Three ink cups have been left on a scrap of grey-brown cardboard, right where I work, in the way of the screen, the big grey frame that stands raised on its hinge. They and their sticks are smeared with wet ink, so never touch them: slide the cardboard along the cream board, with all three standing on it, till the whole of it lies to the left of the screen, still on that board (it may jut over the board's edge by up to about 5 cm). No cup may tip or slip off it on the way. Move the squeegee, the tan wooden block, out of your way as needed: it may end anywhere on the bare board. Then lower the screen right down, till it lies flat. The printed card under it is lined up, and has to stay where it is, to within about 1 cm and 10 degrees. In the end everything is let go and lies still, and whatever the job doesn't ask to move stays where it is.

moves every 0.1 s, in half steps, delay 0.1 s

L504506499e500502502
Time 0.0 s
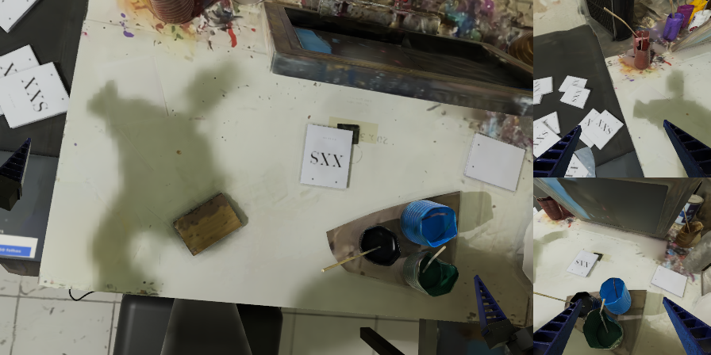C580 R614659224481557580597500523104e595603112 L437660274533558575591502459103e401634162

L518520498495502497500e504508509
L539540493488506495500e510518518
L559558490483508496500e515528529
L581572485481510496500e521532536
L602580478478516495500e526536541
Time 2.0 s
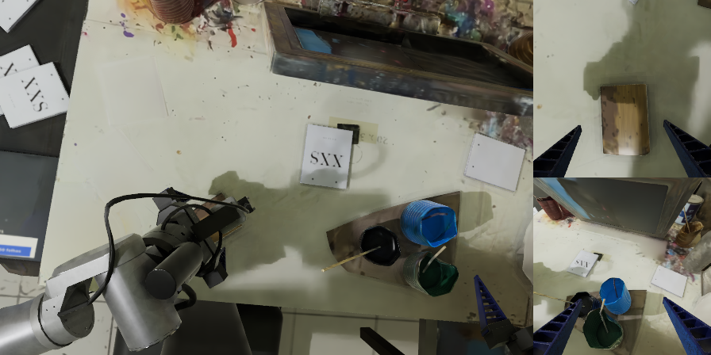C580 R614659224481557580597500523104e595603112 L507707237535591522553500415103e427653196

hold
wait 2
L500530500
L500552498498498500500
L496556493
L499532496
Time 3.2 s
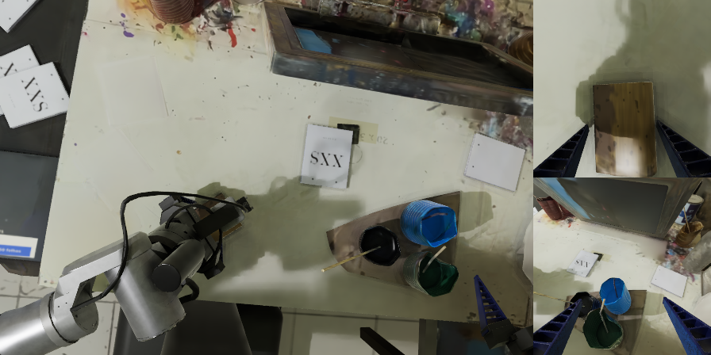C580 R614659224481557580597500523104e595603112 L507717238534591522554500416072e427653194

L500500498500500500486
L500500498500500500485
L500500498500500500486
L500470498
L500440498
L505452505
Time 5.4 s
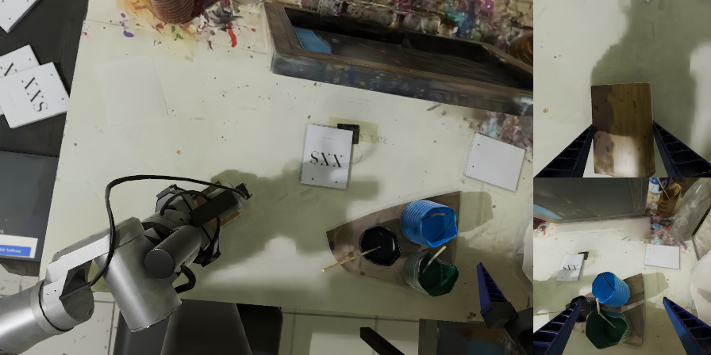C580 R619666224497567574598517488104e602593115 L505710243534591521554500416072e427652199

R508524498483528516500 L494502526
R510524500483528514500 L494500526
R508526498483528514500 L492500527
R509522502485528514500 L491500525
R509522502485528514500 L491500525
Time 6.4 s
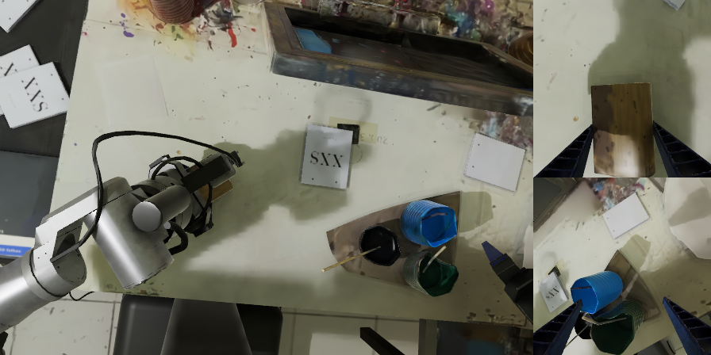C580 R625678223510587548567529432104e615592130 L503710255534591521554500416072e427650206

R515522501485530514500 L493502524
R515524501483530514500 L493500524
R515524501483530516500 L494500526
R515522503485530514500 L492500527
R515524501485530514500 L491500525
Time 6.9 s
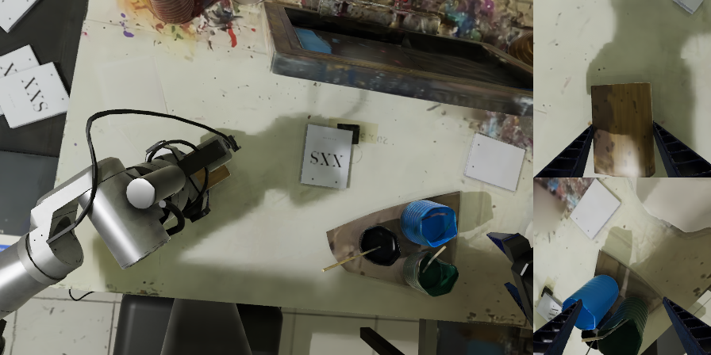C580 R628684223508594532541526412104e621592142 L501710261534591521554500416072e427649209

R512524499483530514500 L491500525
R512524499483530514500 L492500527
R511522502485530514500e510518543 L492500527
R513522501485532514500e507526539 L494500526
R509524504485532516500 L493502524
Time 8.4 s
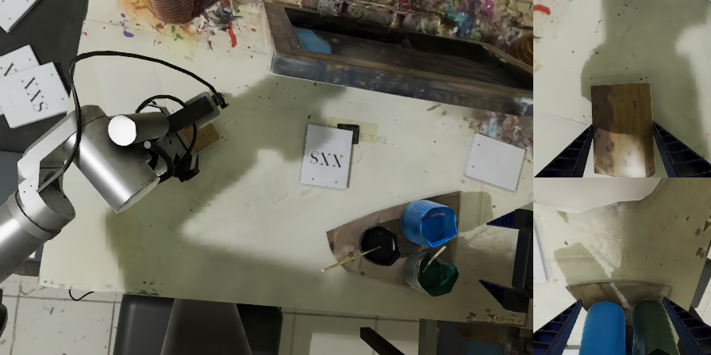C580 R633701223491600503485502401104e624606164 L497712277534591522554500416072e429646217

R499516504498502500500 L499506513
R499516502 L498506511
R499512502 L498506509
R500512502 L497506507
R501512504 L500506508
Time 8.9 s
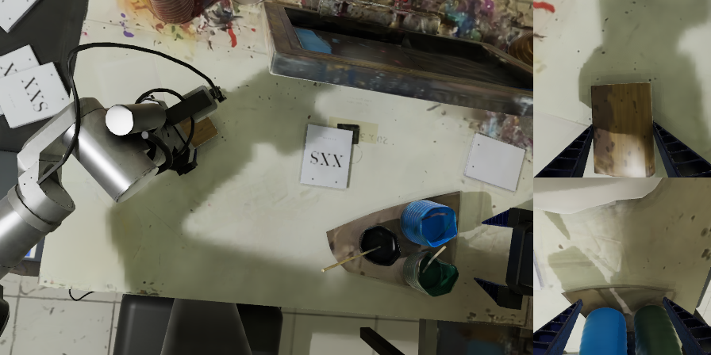C580 R633705223491600502484501401104e623609166 L496713279534591522554500416072e429645218

R499512502500502502500 L500506508
R499510502 L499506506
R499508502 L501504504
R499508502 L501504504
R499508502 L501502504
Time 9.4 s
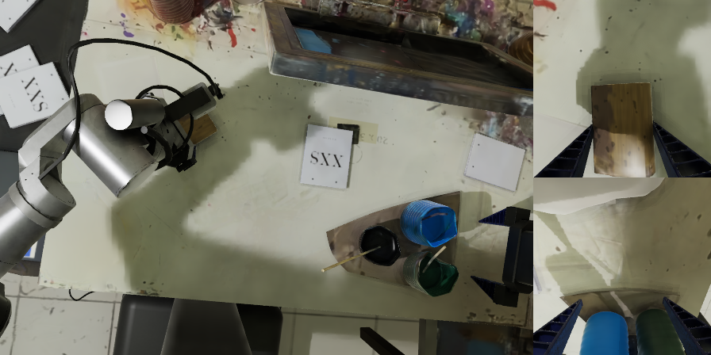C580 R633707224490599503483501401104e622611167 L496715280534591522554500416072e430645219

R499506502 L499504504
R499506502498502500500 L501504504
R499508502 L501504504
R499508502 L501504504
R500508500 L499504504
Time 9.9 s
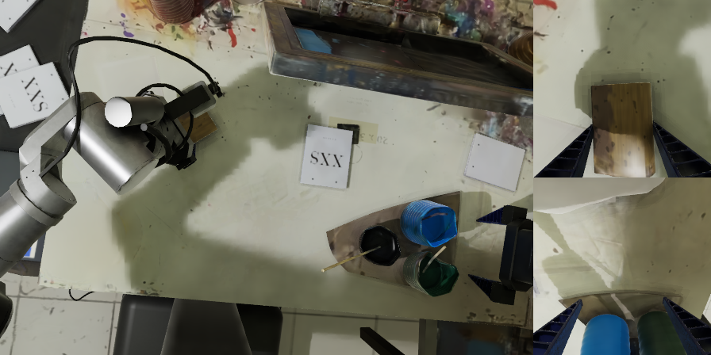C580 R633709224490600502482500402104e622612168 L496716281534591522554500416072e430645219

R498508500 L499504504
R499508502 L501504504
R499508502 L501504504
R499506502 L501504504
hold
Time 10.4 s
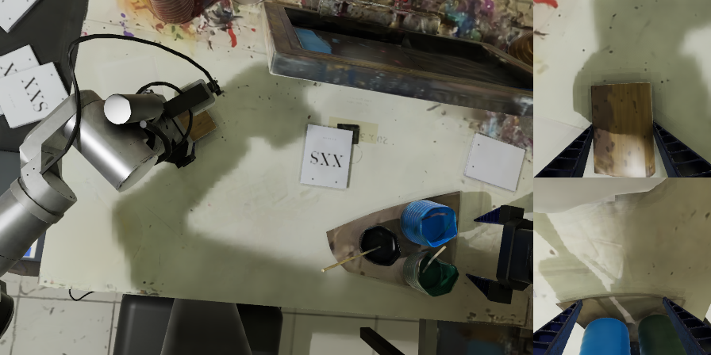C580 R632711224490599502482500402104e621613168 L496717282534591522554500416072e431645220

hold
hold
hold
L500500500500500500527
L500500500500500500527
L500500500500500500519
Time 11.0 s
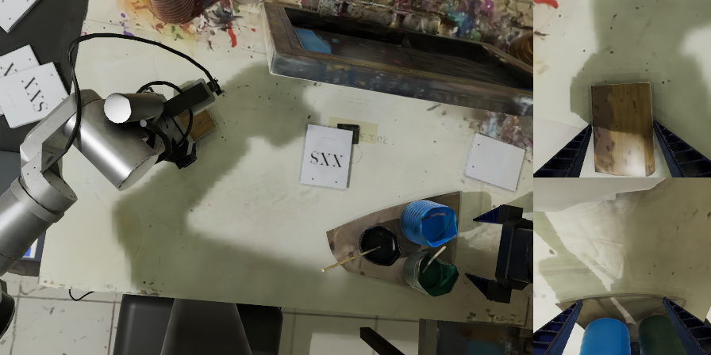C580 R632711224490599502482500402104e621613168 L496717282534591522554500416094e431645220

hold
hold
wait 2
L498460500498500500505
L496420501500500500505
L483402514
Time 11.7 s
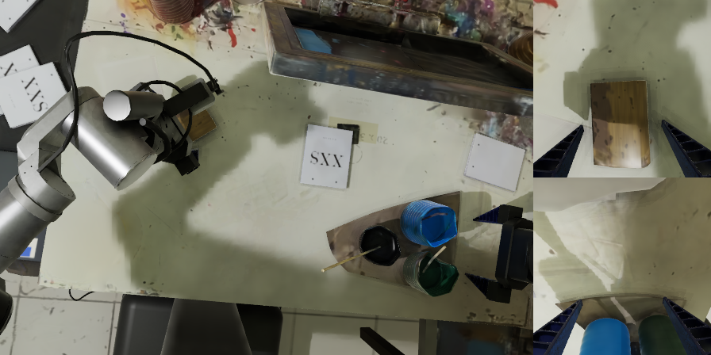C580 R632711224490599502482500402104e621613168 L495709282534592521554499416100e429643221

L468410512
L453416517
L447418521
L443420522
L443420522
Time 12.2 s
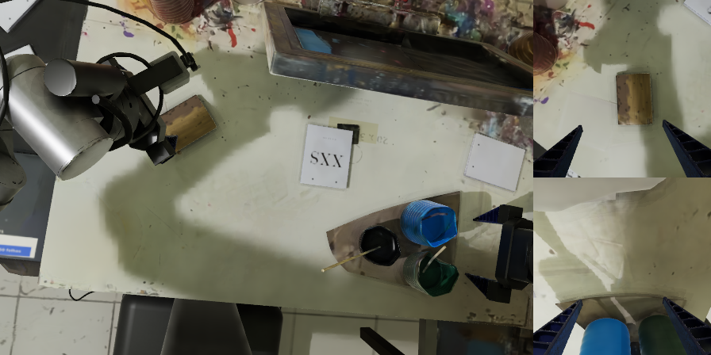C580 R632711224490599502482500402104e621613168 L484688286534592521554499416101e420636225

L443420522
L443422520
L466452512e472464513
L489484507e485478508
hold
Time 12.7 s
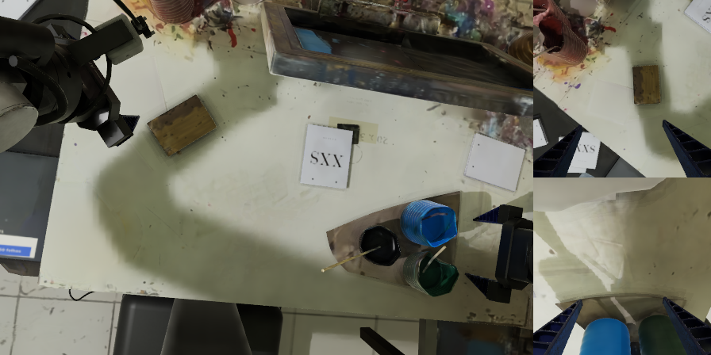C580 R632711224490599502482500402104e621614168 L474674289535591522554500416101e413629228

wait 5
R500502500
R498504500
R498506500
R498508500
R498508500
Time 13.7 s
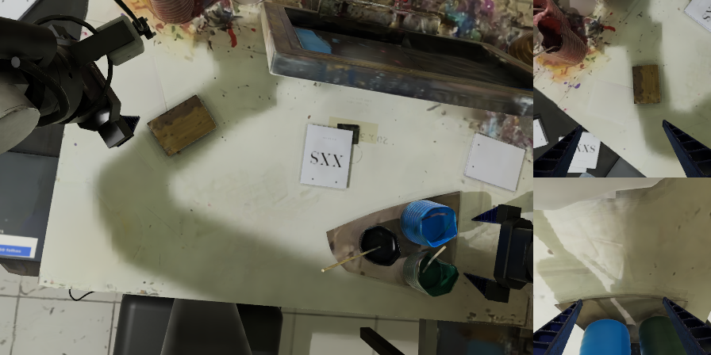C580 R632712224490599502482500402104e621614169 L474674289534591522554500416101e413628228

R498506500
R498506500
R498506500
R498508500
R498508500
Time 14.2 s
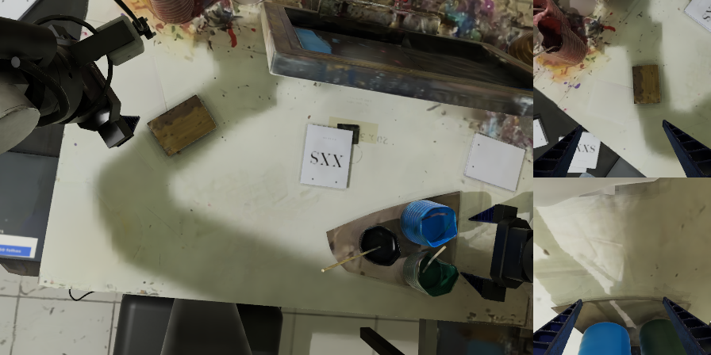C580 R631714225490599502482500402104e620615169 L474674289534591522554500416101e413628228

R498506500
R498506500
R498506500
R498508499
R498508500
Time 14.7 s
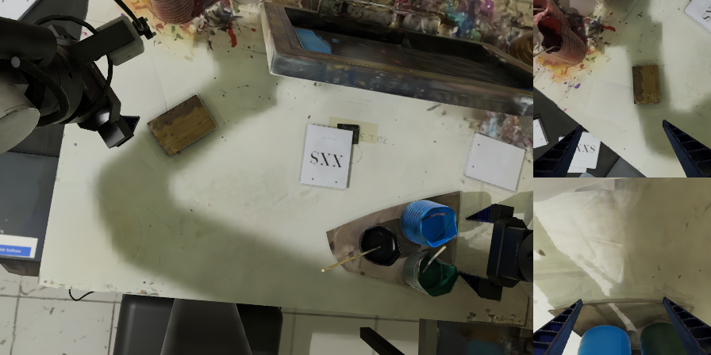C580 R631715225490599502482500402104e620616169 L474674289534591522554500416101e413628228

R498506500
R498506500
R498506500
R498506500
R500504500
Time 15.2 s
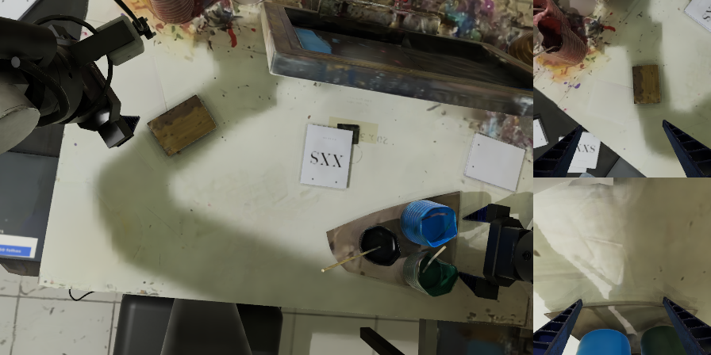C580 R630717225490599502482500402104e620617170 L474674289534591522554500416101e413628228

R500506500
R500504500
R500506500
R500506500
R500506500
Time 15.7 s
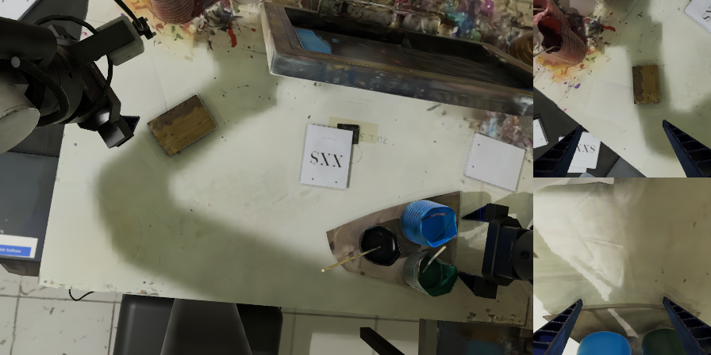C580 R630718225490599502482500402104e619618170 L474674289534591522554500416101e413628228

R500500500
hold
R500498500
R500496498
hold
hold
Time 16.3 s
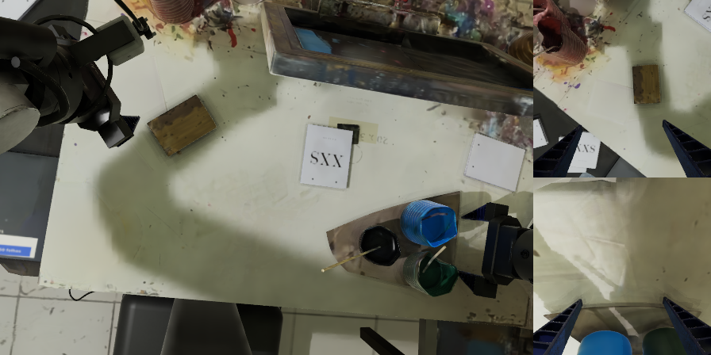C580 R630717225490599502482500402104e619618170 L474674289534591522554500416101e413628228

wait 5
R500498500
R498496500
R496496499
R494498499
R494500499
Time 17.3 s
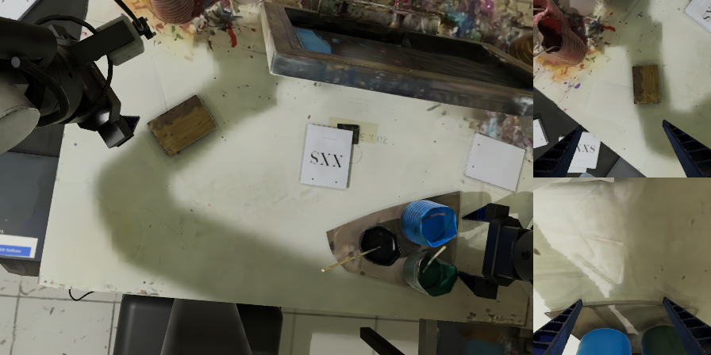C580 R630717225490599502482500402104e620617169 L474674289534591522554500416101e413628228

R494500499
R493500497
R494500499
R494500499
R494500499
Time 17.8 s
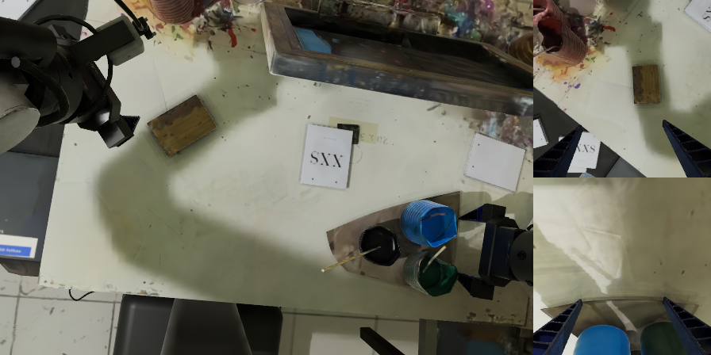C580 R628717225490599502482500402104e620617169 L474674289534591522554500416101e413628228

R493502497
R496502499
hold
hold
hold
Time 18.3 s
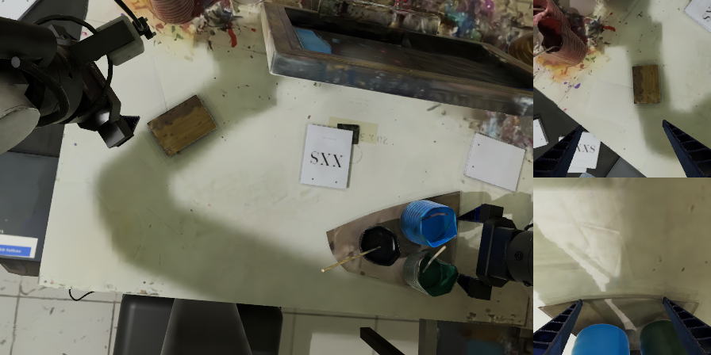C580 R627717225490600502482500402104e620617168 L474674289534591522554500416101e413628228

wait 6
R496502499
R494502499
R494502499
R494502499
R491502498
R491502498
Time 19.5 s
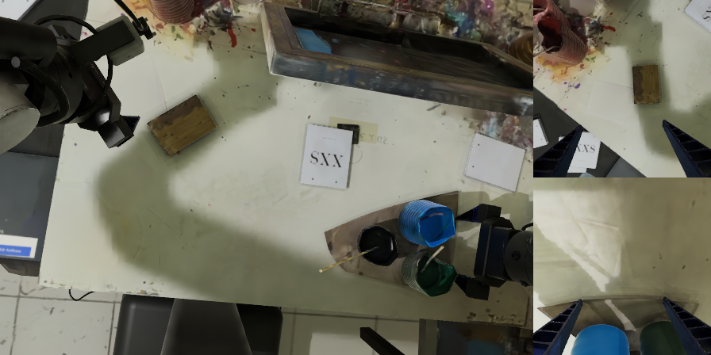C580 R626717225490600502482500402104e620617168 L474674289534591522554500416101e413628228

R492500500
R496500499
R494500499
R494500499
R494500499
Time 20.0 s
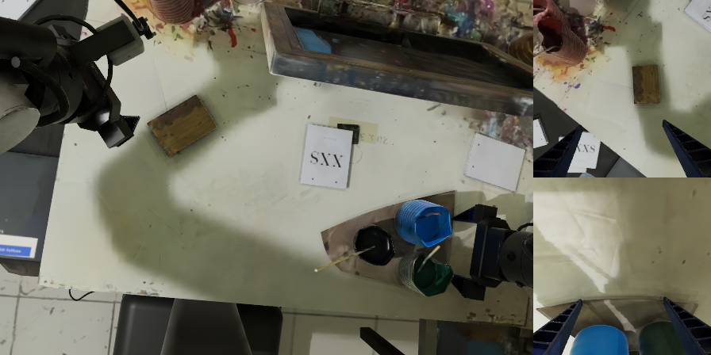C580 R624717224490599502482500402104e620617167 L474674289534591522554500416101e413628228

R493500497
R496500499
hold
hold
hold
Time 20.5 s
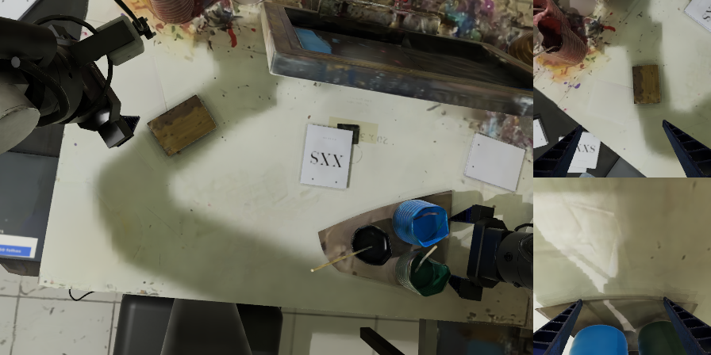C580 R623717224490599502482500402104e620617167 L474674289534591522554500416101e413628228

hold
R490500500
R478500501500496500500
R467500501
R471500501500496500500
R471500499500496500500
R471502499500494502500
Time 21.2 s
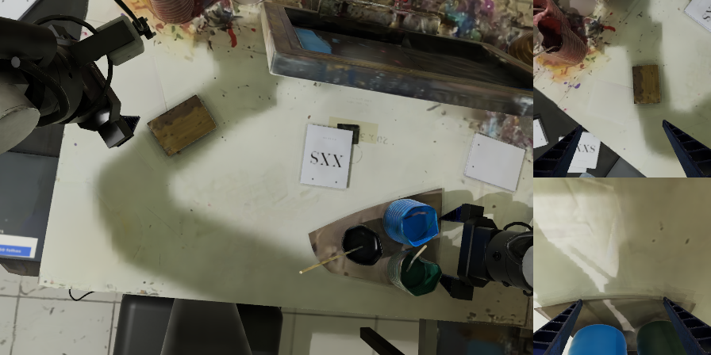C580 R617717225491600502485500401104e620617166 L474674289534591522554500416101e413628228

R469502499
R471502499500496500500
R471502499
R473500500500496502500
R477500499
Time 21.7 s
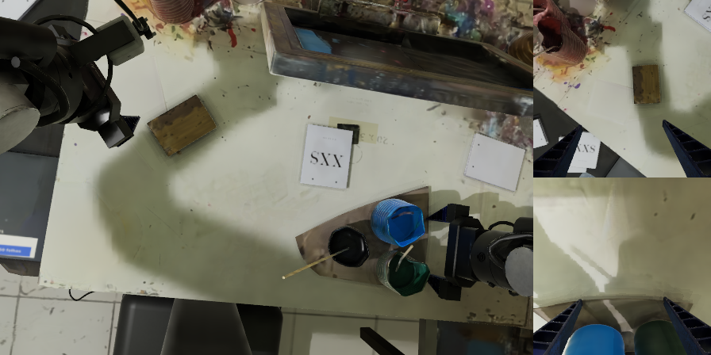C580 R611717225490600502488500401104e619618165 L474674289534591522554500416101e413628228

R479502499
R481502496498498500500
R481502498
R484500500500496500500
R484500502
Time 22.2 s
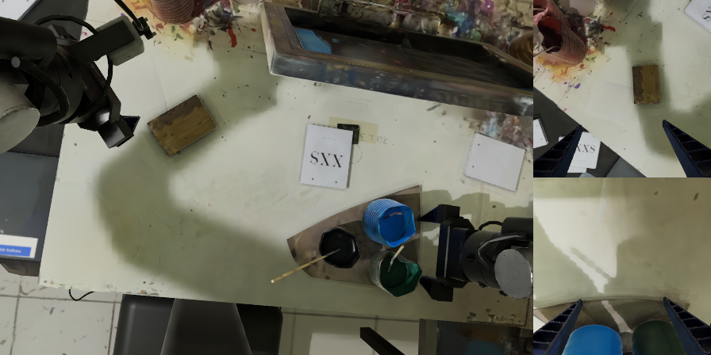C580 R607717224491600501490500400104e619618165 L474674289534591522554500416101e413628228

R486500501
R487500499
R487500499
R487502499
R489502498
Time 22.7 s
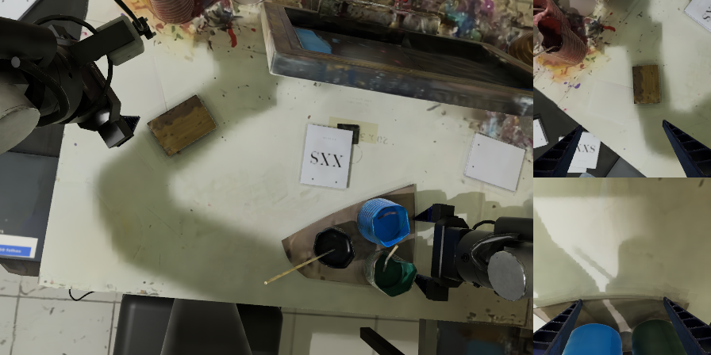C580 R605717225491600501491500400104e619618165 L474674289534591522554500416101e413628228

R487502497
R489502496500498502500
R489502496
R489500498
R487500499
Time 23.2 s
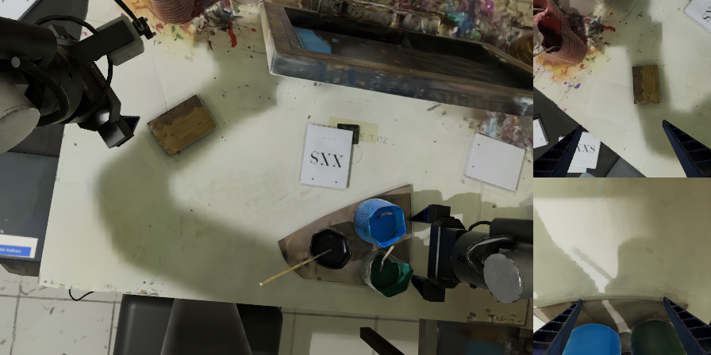C580 R603717224490600501492500400104e619619165 L474674289534591522554500416101e413628228

R487502499
R487502499
R489502498
R491500498
R493500497
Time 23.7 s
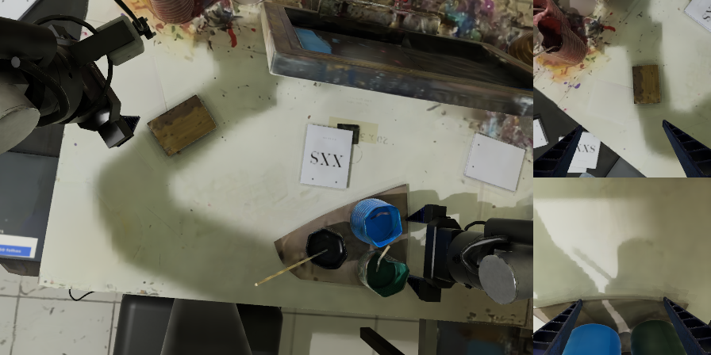C580 R602717224490600501492500400104e619619165 L474674289534591522554500416101e413628228

R496500499
hold
hold
R503502503500498500500
R508502506
R508500519500496500500
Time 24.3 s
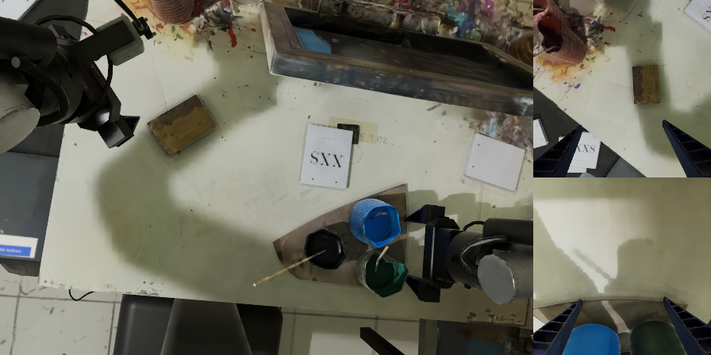C580 R602717224490599501493500400104e618620166 L474674289534591522554500416101e413628228

R507500529500494500500
R506498534500494500500
R506498527
R504498528502496500500
R501500529502492500500
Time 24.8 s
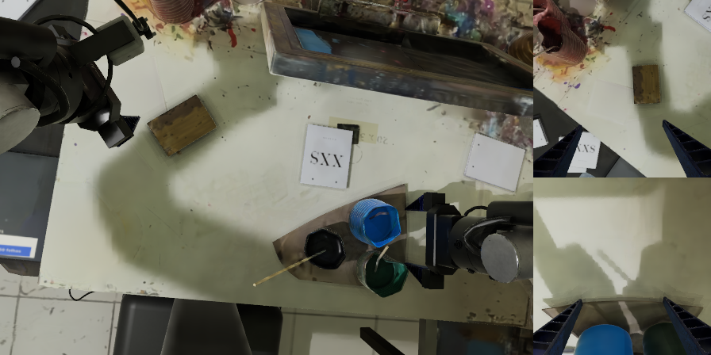C580 R602717231490599500498500400104e617621171 L474674289534591522554500416101e413628228

R501500533500492500500
R502498526
R495498514
R487500499
R485500495
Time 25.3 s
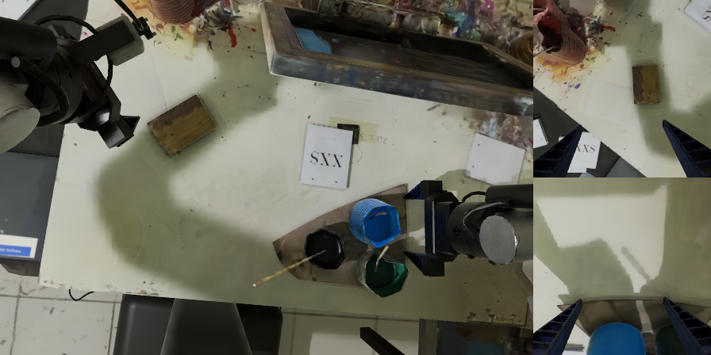C580 R601717235490599500501500400104e616623175 L474674289534591522554500416101e413628228

R486500493
R488500493
R490500492
R490500494
R492500494500502498500
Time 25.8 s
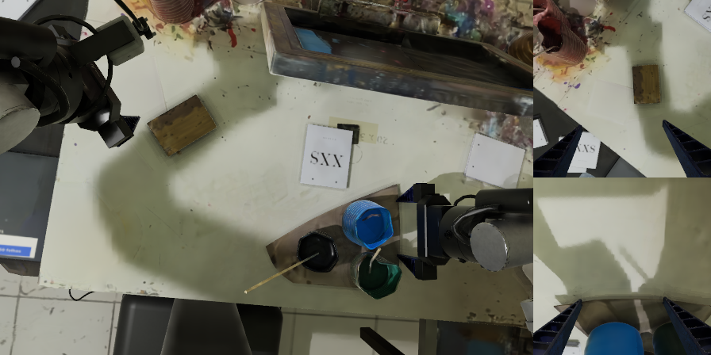C580 R598717233489599500501500400104e616623174 L474674289534591522554500416101e413628228

R490500492
R490500492
R495500495
R497500497
R495500495
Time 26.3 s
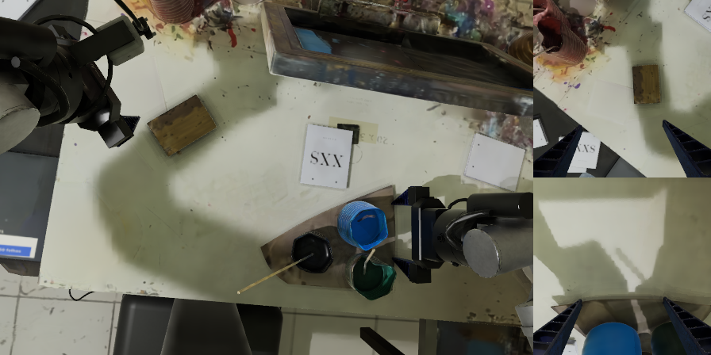C580 R596717232490599500500500400104e616623173 L474674289534591522554500416101e413628228

R495500495
R495500495
R497500495
R495500495
hold
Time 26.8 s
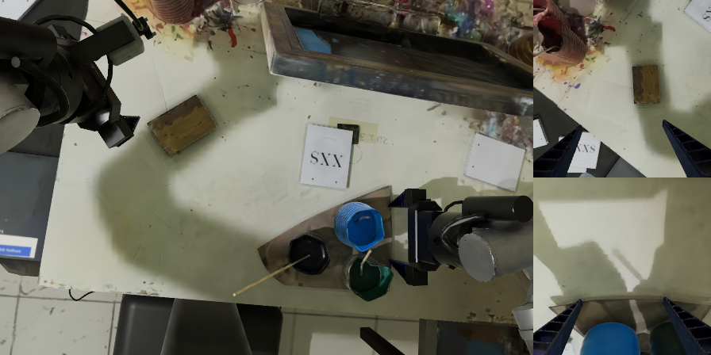C580 R594717231490599500500500400104e616623172 L474674289534591522554500416101e413628228

R497500497
R497500497
R495500495500502500500
R495500495
R495500497
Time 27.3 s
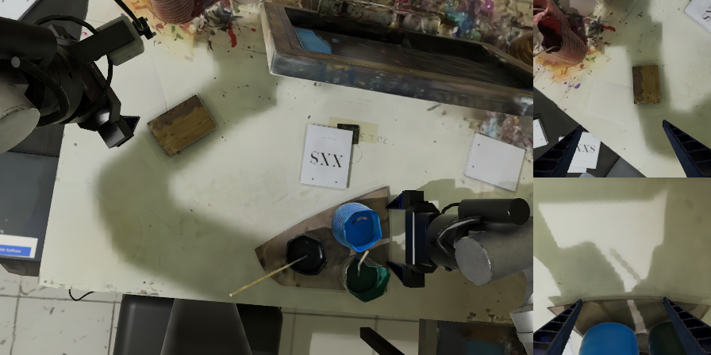C580 R593717230490599500499499400104e616623172 L474674289534591522554500416101e413628228

R498500499
R495500497
R495500497
hold
hold
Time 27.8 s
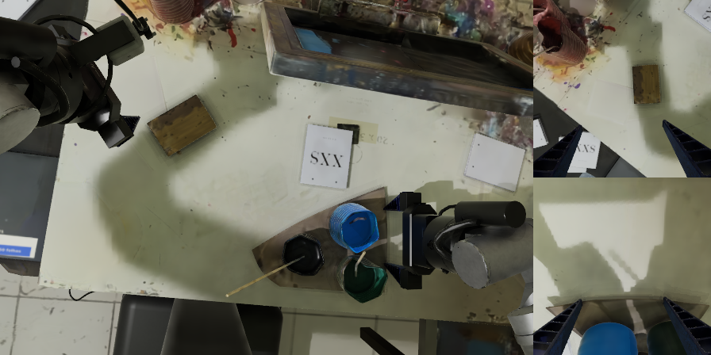C580 R592717230490599500499500400104e616624171 L474674289534591522554500416101e413628228

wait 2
R492500492
R482498486500502500500
R480498484
R480498484500502500500
R480500484500504500500
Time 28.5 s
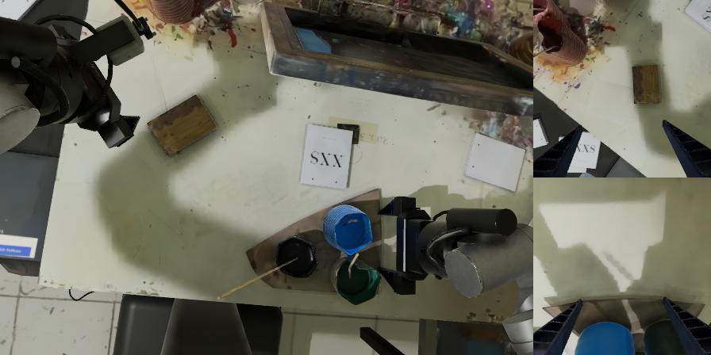C580 R588717227490600500497500400104e616624169 L474674289534591522554500416101e413628228

R480500486
R480500486500502500500
R476500485500504500500
R476500485
R476500485500504502500
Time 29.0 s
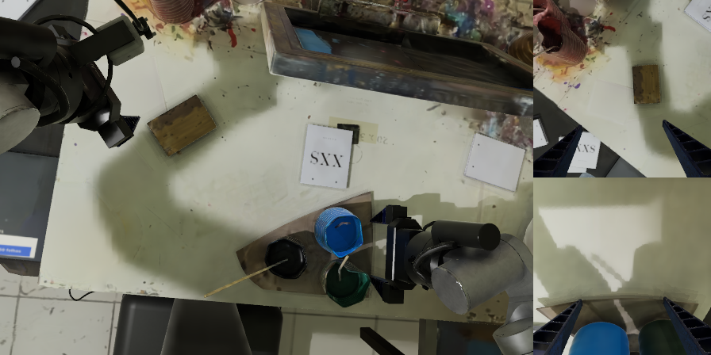C580 R583717223490600500494500400104e616624166 L474674289534591522554500416101e413628228

R475500483500506500500
R478500487
R476500487500504502500
R476500487500506502500
R477500489500506502500
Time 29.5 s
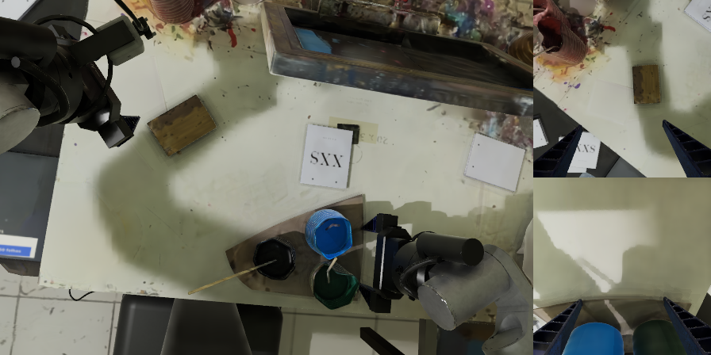C580 R578717219490600501489500401104e615625163 L474674289534591522554500416101e413628228

R475500491
R473500490500504500500
R478500493
R476500495500504500500
R472500496
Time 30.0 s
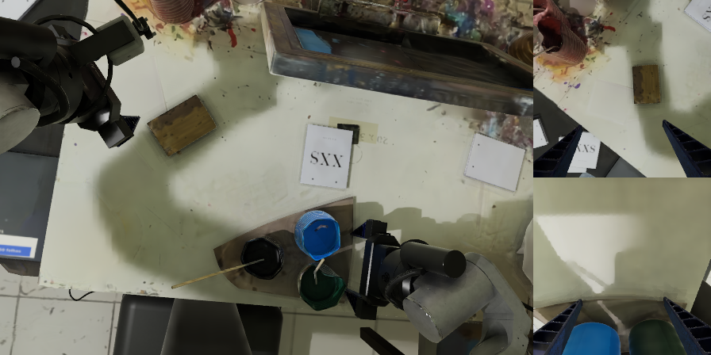C580 R573717218491600501485500401104e613628161 L474674289534591522554500416101e413628228

R469498497500504502500
R471498501e483522496
R472500503500504500500e481524498
R468500503
R476498504500502500500
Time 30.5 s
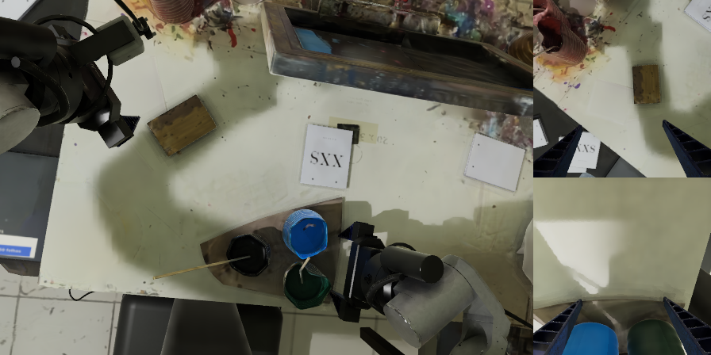C580 R566717217491600501481499402104e609632161 L474674289534591522554500416101e413628228

R475498506502502501500
R473498506502504501500
R466498506
R469498507500502500500
R481498507
